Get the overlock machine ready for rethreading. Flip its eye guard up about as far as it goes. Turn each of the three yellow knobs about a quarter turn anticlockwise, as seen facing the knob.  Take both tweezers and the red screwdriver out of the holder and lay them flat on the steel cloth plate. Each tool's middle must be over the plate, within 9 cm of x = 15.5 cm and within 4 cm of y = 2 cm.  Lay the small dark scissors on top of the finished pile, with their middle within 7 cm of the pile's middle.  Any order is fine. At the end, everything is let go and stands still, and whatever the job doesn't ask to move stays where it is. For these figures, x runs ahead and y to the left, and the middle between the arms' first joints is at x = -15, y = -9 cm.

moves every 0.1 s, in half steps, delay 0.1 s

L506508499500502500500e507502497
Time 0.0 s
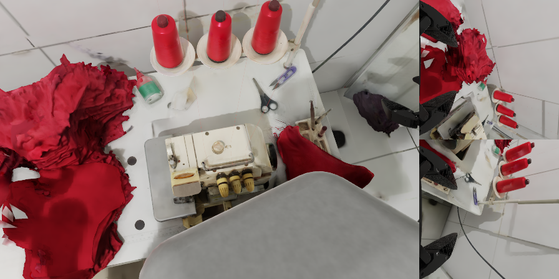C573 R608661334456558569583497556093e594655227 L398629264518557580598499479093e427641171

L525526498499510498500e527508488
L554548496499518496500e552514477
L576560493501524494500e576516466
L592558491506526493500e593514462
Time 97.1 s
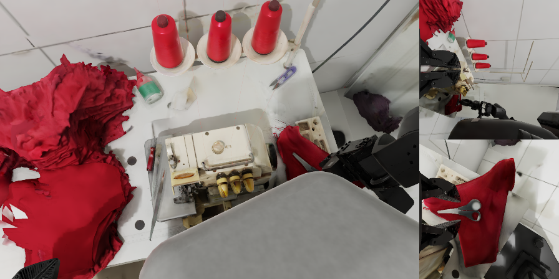C573 R574702292488599512428500431040e640584265 L442634241562509578578500437000e461606133

R497466505
R497466505
R497466505
R497466505
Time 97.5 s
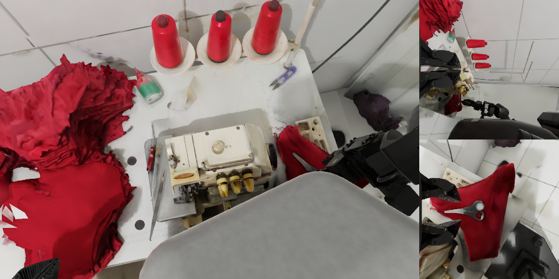C573 R574697292488599512428500431040e642583262 L442634241562509578578500437000e461606133

R497466505
R497466505
R497468505
R497480505
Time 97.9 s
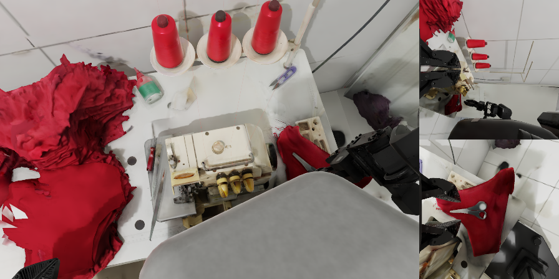C573 R574691292488599512428500431040e643583260 L442634241562509578578500437000e461606133

R497490505
R498496501
hold
hold
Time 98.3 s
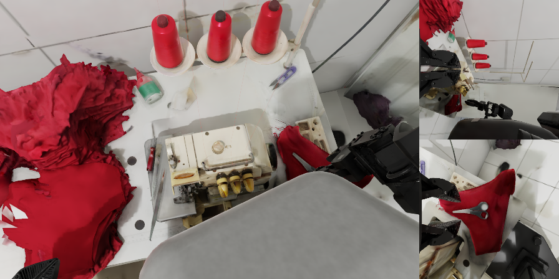C573 R574689293488598512427500431040e643583259 L442634241562509578578500437000e461606133

hold
hold
hold
hold
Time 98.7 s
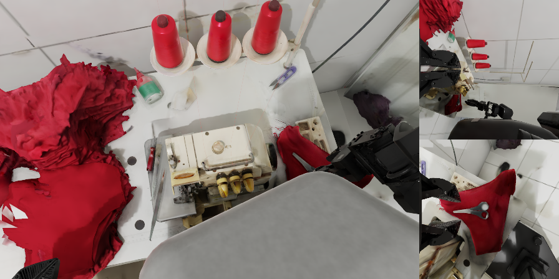C573 R574689293488598513428500431040e643583259 L442634241562509578578500437000e461606133

hold
hold
hold
hold
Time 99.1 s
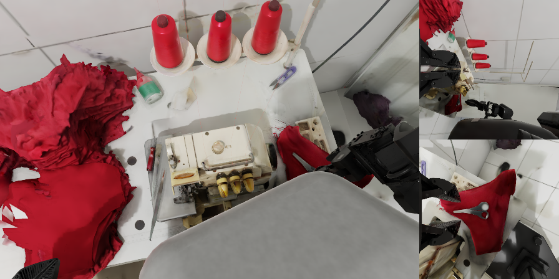C573 R574689293488598513428500431040e643583259 L442634241562509578578500437000e461606133

hold
hold
hold
hold
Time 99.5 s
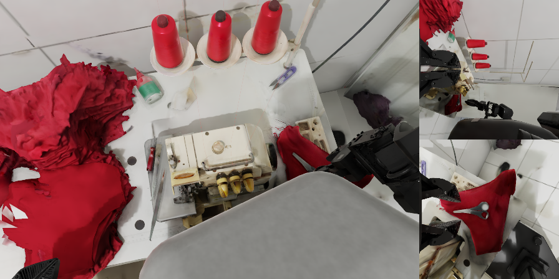C573 R574689293488598513428500431040e643583259 L442634241562509578578500437000e461606133

done
